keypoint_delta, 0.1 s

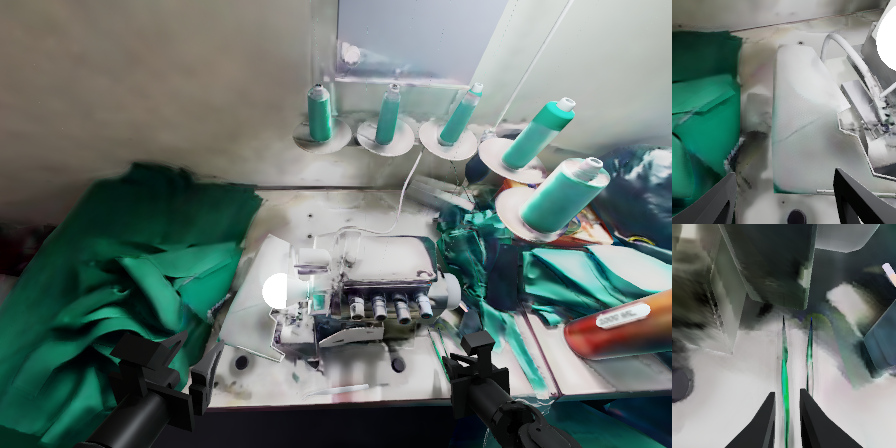R 249 572 65, -13 76 63, 98 0 20, 15. L -188 434 71, 21 51 83, 97 0 -24, 59. Camera 619, 3 83 56, 100 -4 0

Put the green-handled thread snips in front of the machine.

R501501499497498503506498504 L499498501503498504493496504
